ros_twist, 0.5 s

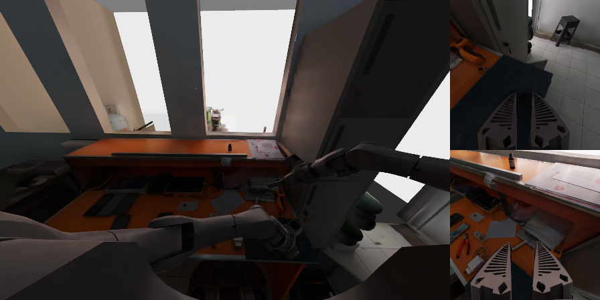R 319 -247 242, 52 37 -77, 57 -82 0, 65. L 110 -300 29, 27 -51 -82, -89 -46 -1, 38. Base. Camera -233 24 735, 89 1 -46, 1 -100 0

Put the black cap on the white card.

right_twist: {linear: {x: 0.000, y: 0.000, z: 0.000}, angular: {x: 0.00, y: 0.00, z: 0.00}}
right_gripper: {position: 0.066}
left_twist: {linear: {x: 0.000, y: 0.000, z: -0.016}, angular: {x: 0.00, y: 0.00, z: 0.00}}
left_gripper: {position: 0.039}
cmd_vel: {linear: {x: 0.000, y: 0.000}, angular: {z: 0.000}}
